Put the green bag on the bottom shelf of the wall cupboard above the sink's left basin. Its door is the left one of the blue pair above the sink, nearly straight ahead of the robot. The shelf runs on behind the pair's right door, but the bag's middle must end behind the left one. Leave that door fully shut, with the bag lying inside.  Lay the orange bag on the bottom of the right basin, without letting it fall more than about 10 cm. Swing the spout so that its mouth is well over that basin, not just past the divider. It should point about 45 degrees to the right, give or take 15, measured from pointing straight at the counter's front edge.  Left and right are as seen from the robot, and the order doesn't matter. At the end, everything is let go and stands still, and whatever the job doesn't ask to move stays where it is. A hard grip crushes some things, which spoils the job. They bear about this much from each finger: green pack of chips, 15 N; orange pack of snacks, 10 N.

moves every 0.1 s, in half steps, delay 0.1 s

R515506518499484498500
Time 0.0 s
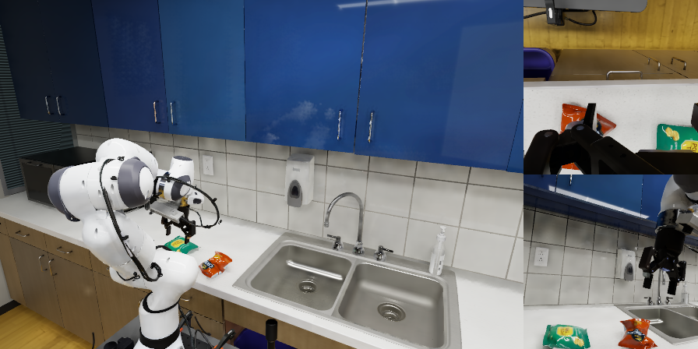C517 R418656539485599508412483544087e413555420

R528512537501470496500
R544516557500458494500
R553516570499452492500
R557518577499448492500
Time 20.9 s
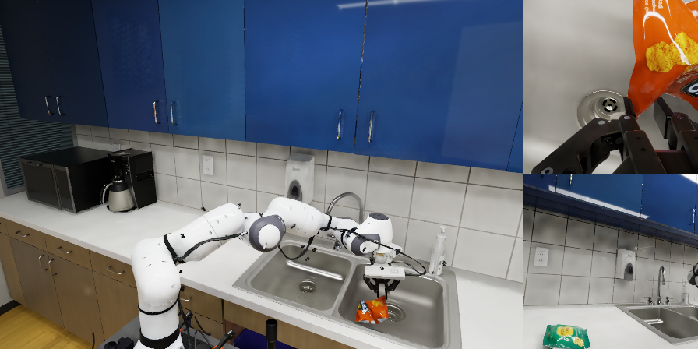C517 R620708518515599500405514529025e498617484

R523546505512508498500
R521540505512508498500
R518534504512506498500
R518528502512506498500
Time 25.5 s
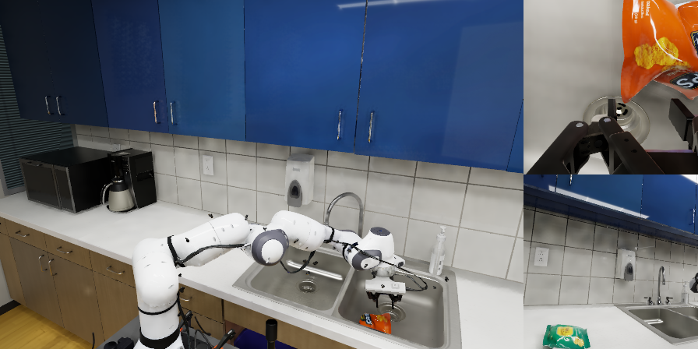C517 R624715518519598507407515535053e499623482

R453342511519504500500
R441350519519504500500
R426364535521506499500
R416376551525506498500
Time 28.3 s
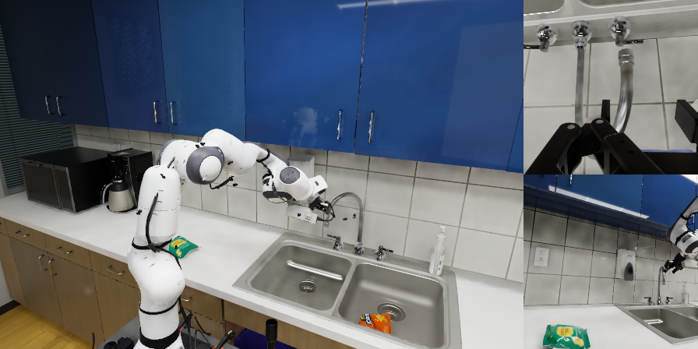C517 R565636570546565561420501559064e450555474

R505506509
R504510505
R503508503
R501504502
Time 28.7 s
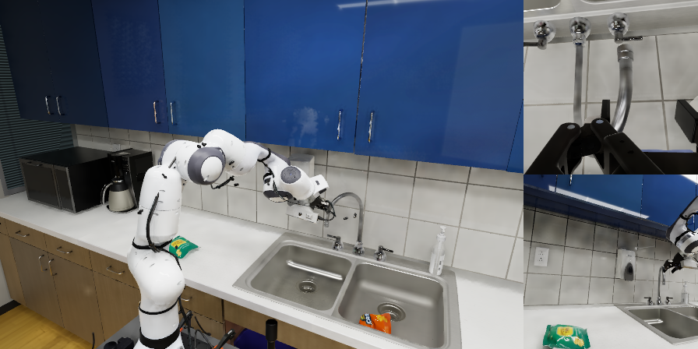C517 R566636572545564562419500559063e450556475

hold
hold
R497496499
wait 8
R513518512
R526534525
R532542531
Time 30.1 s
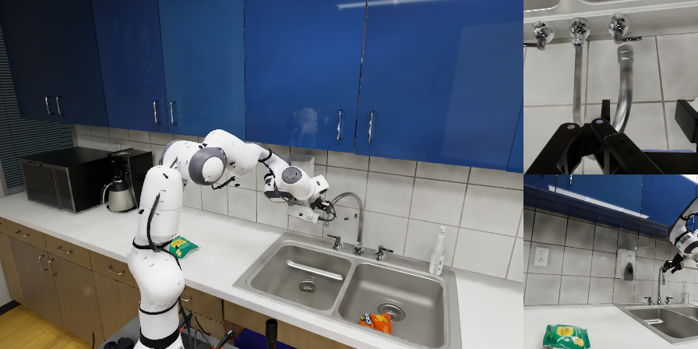C517 R567637572545564562419500559063e451556475

R541550536
R543548536
R543542531502504499500
R540534528
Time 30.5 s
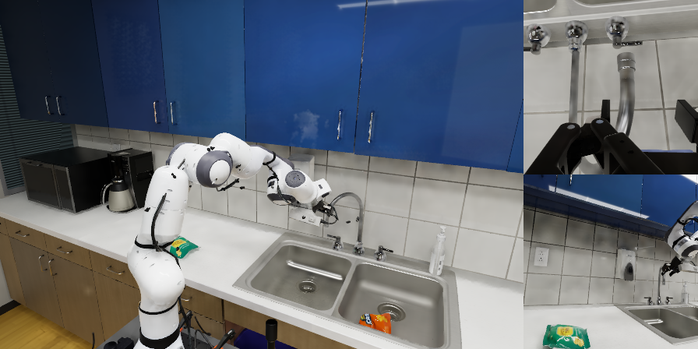C517 R569642576543565562418499558063e455559478

R536526523501506497500
R533522520501506496500
R531520516501506496500
R526518514501506496500
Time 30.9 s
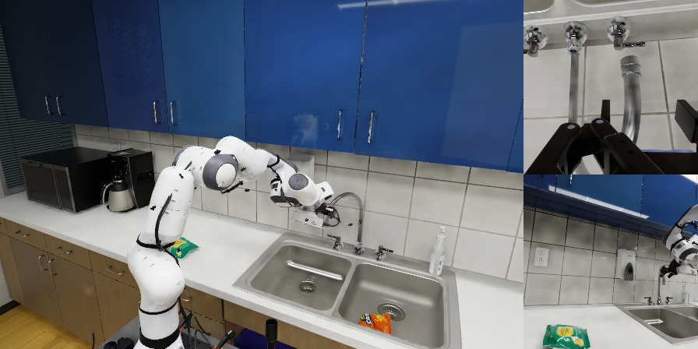C517 R572645579543565562419499558063e459562481

R524520515499504496461
R524520515499504496461
R522518513499504496465
R519514510499504496475
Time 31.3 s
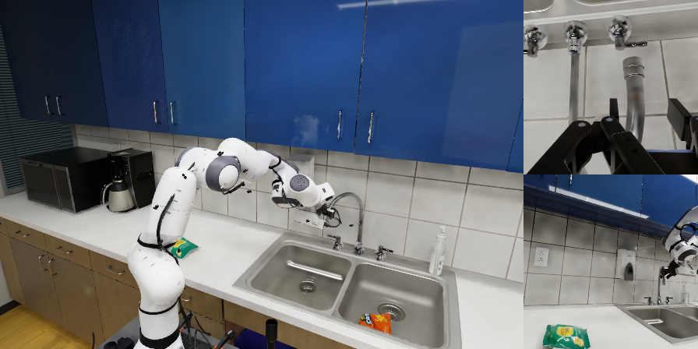C517 R573647580543565562419498558046e460563482

R518512508499504496484
R515510507499504496493
R513510506
R513510506
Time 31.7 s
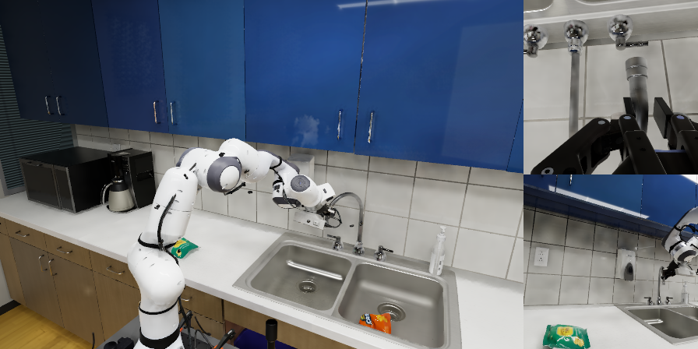C517 R574647580544565562419498558025e461564483

R511510507
R508508505
R506504504
hold
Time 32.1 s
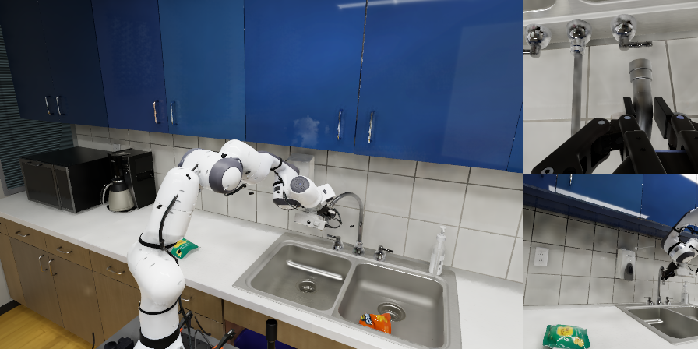C517 R575648581545565561420500560025e462565484

hold
R499496498
R499498496
R499500496
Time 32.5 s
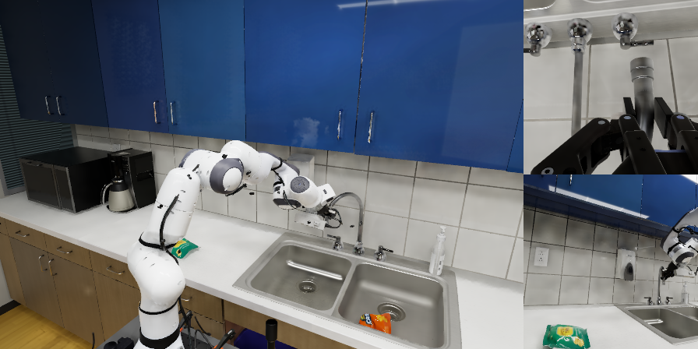C517 R576648582546564561420500560025e463566484

R499500496
R499500496
R499500496
R499500496
R497500497
R497500497
R495500498
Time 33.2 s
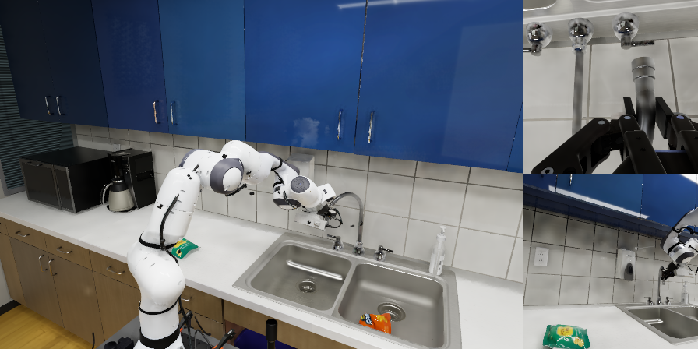C517 R576648581546565561420500560025e463566484

R495500498
R495500498
R495500498
R495500498
R502500489
R507498478500502500500
R513498470
R517496464500504500500
R524496455
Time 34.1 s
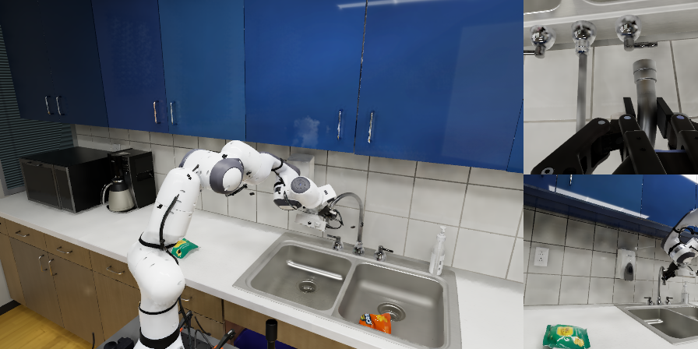C517 R577649579546565560421500561025e463565484

R529496449502504499500
R535496445502504499500
R541496443502504499500
R546496445503504501500
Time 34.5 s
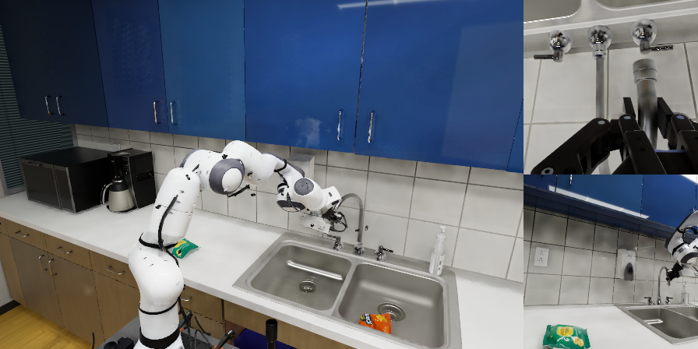C517 R582649572549565558423501564025e464565482

R549494446503504501500
R555494451503504501500
R560492455504504499500
R569492462504504499500
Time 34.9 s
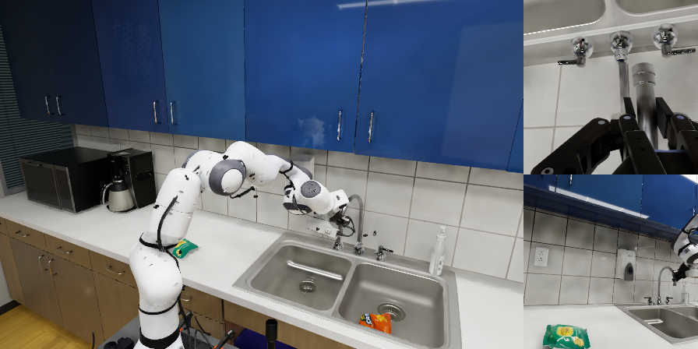C517 R588649563550566556425500567025e465565480

R575494467504504499500
R584498474502504499500
R590502478502506499500
R594504483502506499500
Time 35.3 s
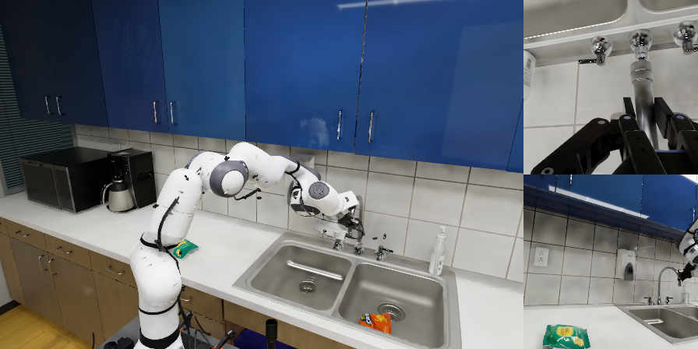C517 R596648556552566555428500569025e468566479

R598504488504506499500
R600504494504506499500
R603504497504506499500
R605506503504508499500
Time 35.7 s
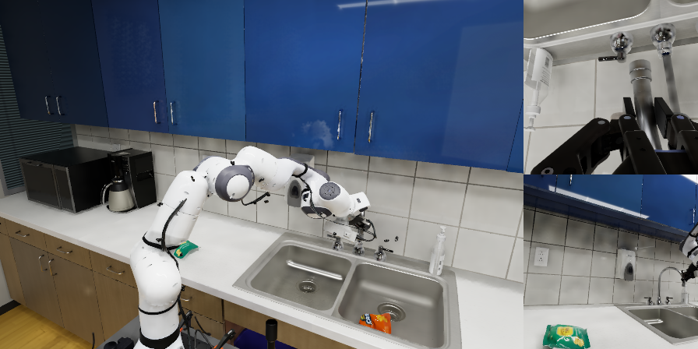C517 R607648552554566553430500572025e472570480

R606506506503508497500
R605506513501508497500
R605506520501506497500
R580506522
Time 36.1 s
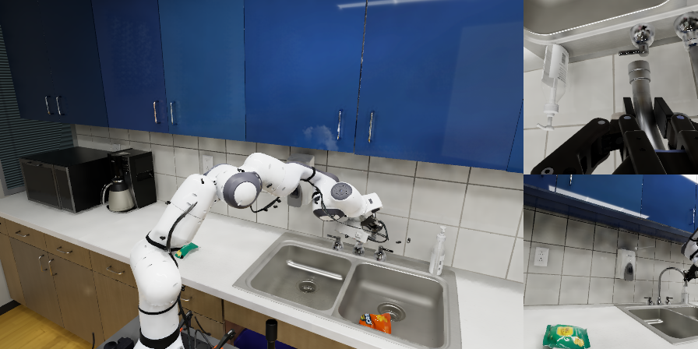C517 R619648550556566550434500575025e478577482

R577506525503504497500
R571506527
R569504526
R556504525501502497500
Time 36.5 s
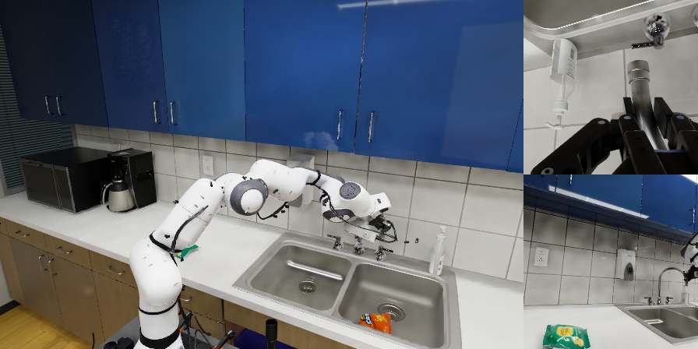C517 R627648551558565549436500577025e483584485

R551504524
R545504524
R542504523
R540504522
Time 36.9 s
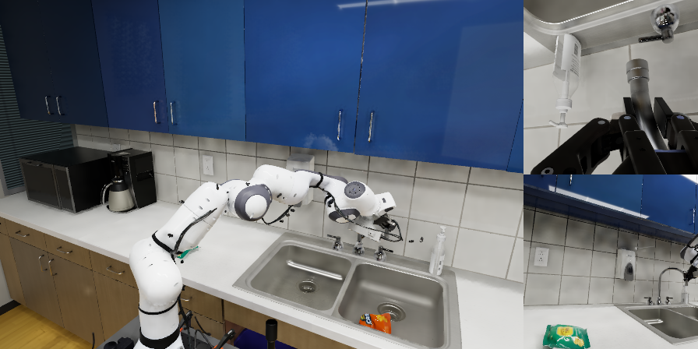C517 R632648552558565548437500577025e486590487

R539504520
R537504519
R537504519501500497500
R530506517
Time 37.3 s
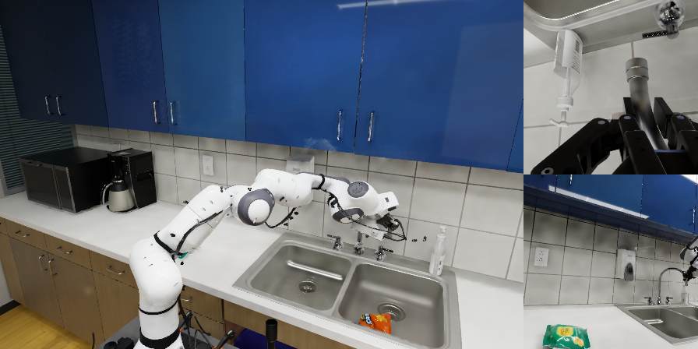C517 R636648553559565548437500578025e488594488

R524506515
R519506512
R515504512
R512504510
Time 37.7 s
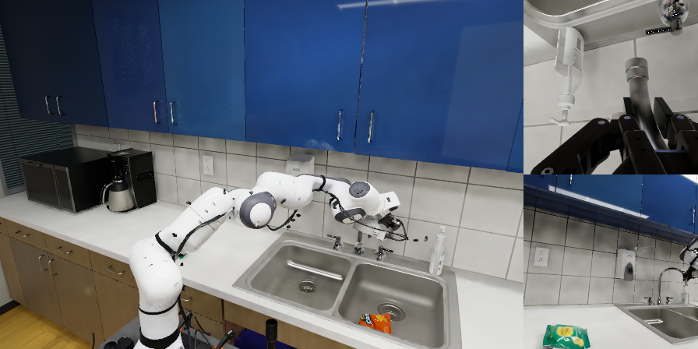C517 R638648554559565548438500578025e489597488

R512504509
R512504509
R509502507
R506498504
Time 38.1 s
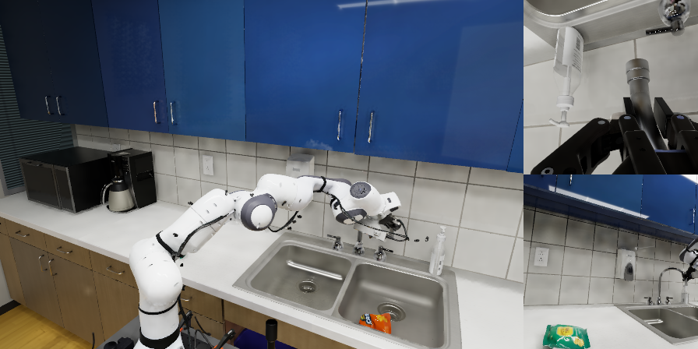C517 R639649555559565548437500578025e490599488

R503496501
R500494500
R499496498
R499496498
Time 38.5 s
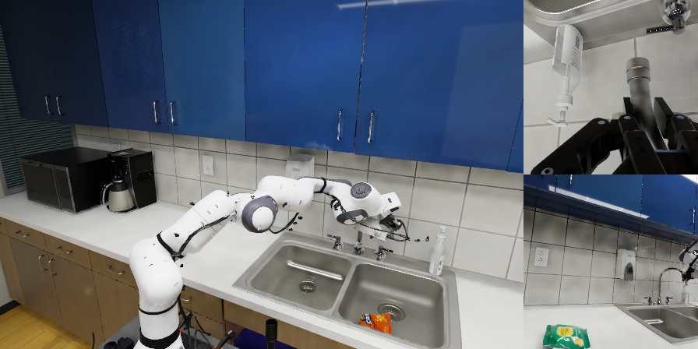C517 R639649556559565548437500578025e491601489

R499496498
R499496498
R499496498
R499496498
R499496498
R499496498
R499496498
R499496498500500500525
R499496498500500500525
R499496498501500502521
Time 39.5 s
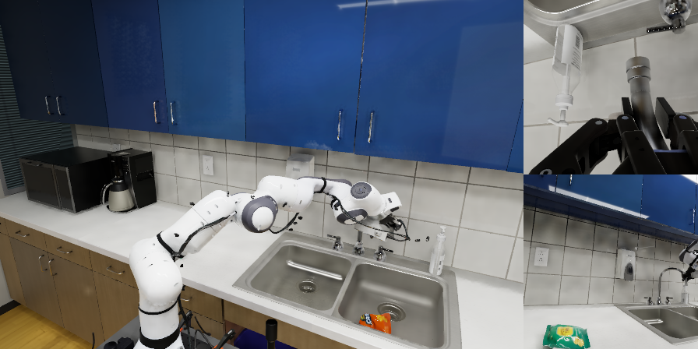C517 R640649555559564548437500578033e491601488

R494502502501500502512
R491506505
R491506505
R493506505
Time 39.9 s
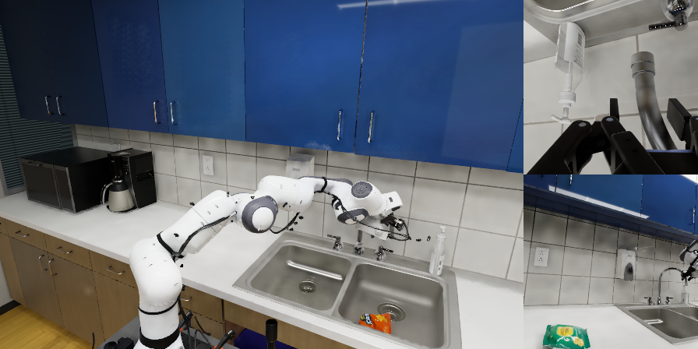C517 R640648555560564548437500578050e491601488

R494506502
R494506500
R496504499
R496502499
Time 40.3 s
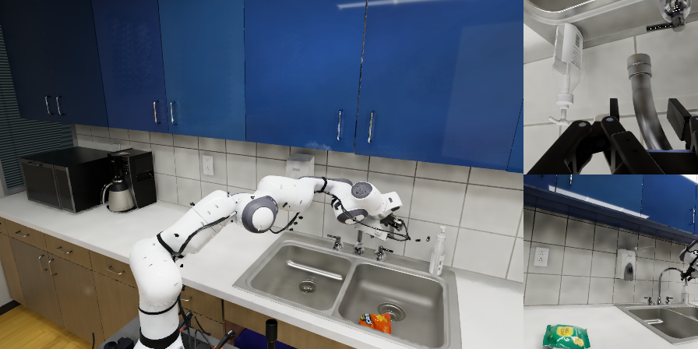C517 R639648555559564548437499578050e491601488

hold
hold
hold
hold
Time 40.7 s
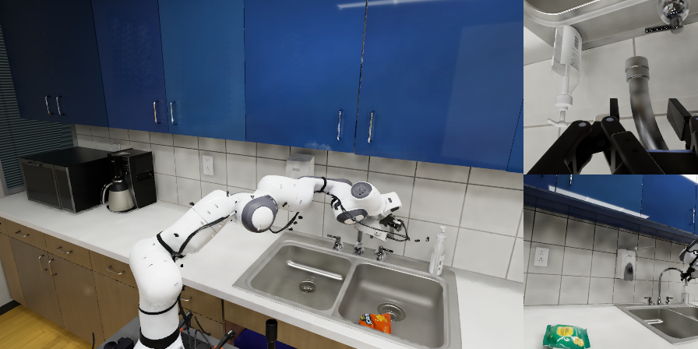C517 R639649555559565548437499578050e491601488

hold
hold
hold
R475470477
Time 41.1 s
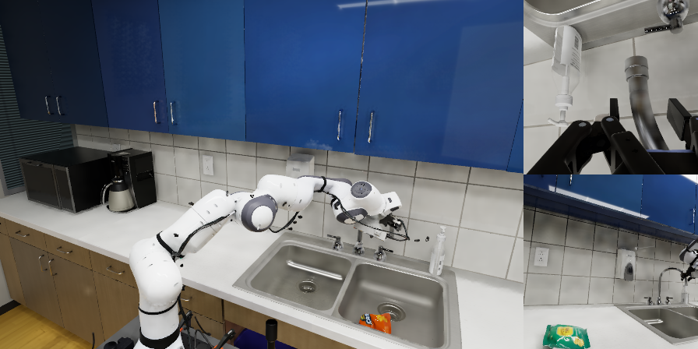C517 R639648555559565548437499578050e490599488

R447440453
R416412437
R390396429
R369396426504496501500
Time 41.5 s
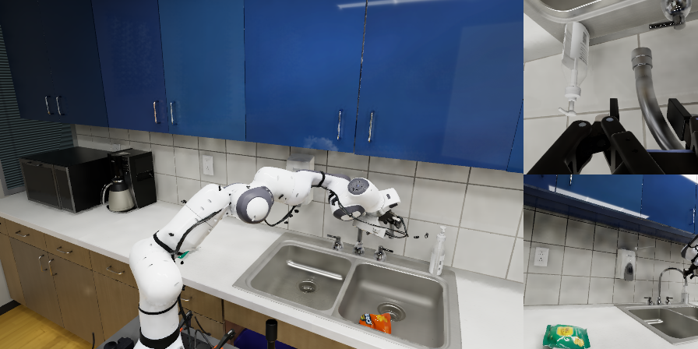C517 R635641550561564547438501579050e486590486

R358404426504494499500
R352414426505494496500
R352420426505494496500
R355420427505494496500
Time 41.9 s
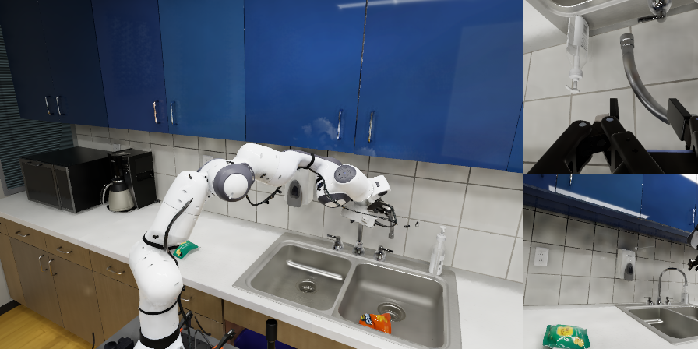C517 R619625540561561550437500578050e471569478

R360416425504494494500
R365408427504494494500
R371402430506494494500
R378394438505494492500
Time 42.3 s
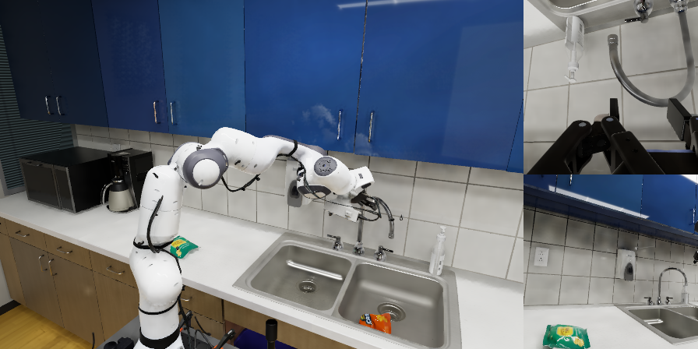C517 R601613530562559552435500576050e453555467

R382386445505494492500
R390378455505494492500
R397372463505492492500
R408364474506492494500
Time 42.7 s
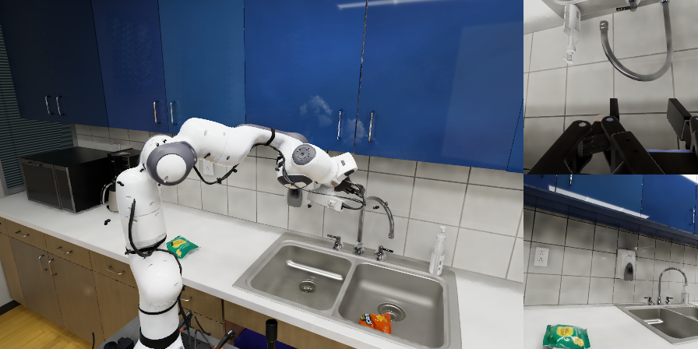C517 R584596523563554556434500575050e435549456

R417358481507494495500
R432352493505494496500
R443350501505494496500
R457346511505496496500
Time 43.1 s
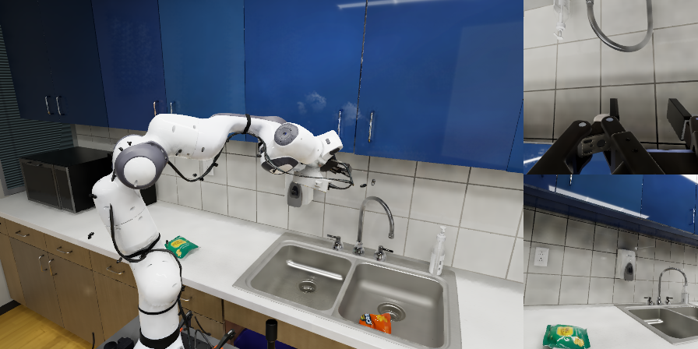C517 R571576521563549560431500572050e421548448

R469342520505496496500
R480336526505496496500
R487334528503496497500
R491334529503496497500
